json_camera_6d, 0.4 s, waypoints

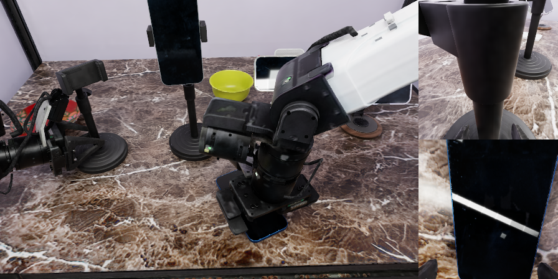R 83 125 477, -4 67 74, 92 -27 30, 94. L -234 -3 592, 79 -22 58, 59 53 -61, 42. Camera 435, -1 -75 -66
{"right": {"position": [0.083, 0.125, 0.477], "rotation": [-0.400, -0.691, 0.603, 0.916, -0.270, 0.297], "gripper": 0.094}, "left": {"position": [-0.234, -0.003, 0.592], "rotation": [0.173, -0.820, -0.545, 0.591, 0.529, -0.609], "gripper": 0.042}}

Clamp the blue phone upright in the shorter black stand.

{"right": {"position": [0.092, 0.137, 0.486], "rotation": [-0.400, -0.676, 0.619, 0.916, -0.280, 0.286], "gripper": 0.095}, "left": {"position": [-0.235, -0.003, 0.593], "rotation": [0.171, -0.818, -0.548, 0.588, 0.532, -0.610], "gripper": 0.042}}
